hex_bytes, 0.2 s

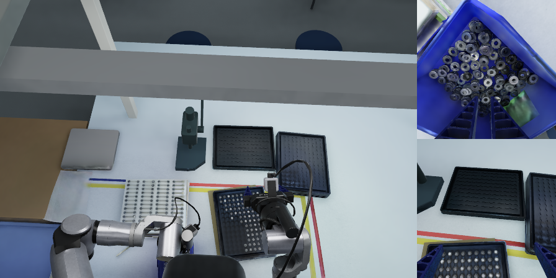R 211 1055 355, -8 59 80, 100 0 10, 103. L -107 1224 132, 1 100 -7, 72 -5 -69, 17. Camera 1280, 1 89 46, 100 -2 0

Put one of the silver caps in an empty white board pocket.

80080080080080080000080D7D380F7B97AB998D6F
